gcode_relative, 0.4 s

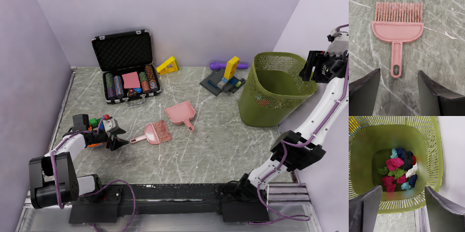R 349 -512 383, 82 -8 -57, -8 -100 3, 61. L 235 202 93, 34 -88 -34, -93 -37 2, 52. Camera -180 9 947, 52 -3 -85, -2 -100 3

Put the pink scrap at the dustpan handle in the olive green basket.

T1 G91 G1 X-9.8 Y0.6 Z0.5 A-0.1 B-0.7 C0.2 S61.1
T2 G91 G1 X0.0 Y0.0 Z0.0 A0.0 B0.0 C0.0 S52.6
